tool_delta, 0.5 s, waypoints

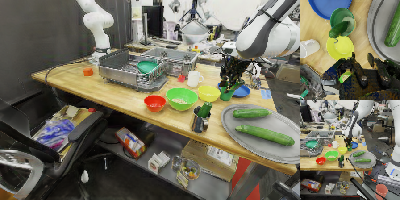R 367 330 621, -5 98 21, 21 22 -95, 36. Camera 444, 1 55 84, 100 -2 0

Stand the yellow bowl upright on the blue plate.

R493482511505501501499
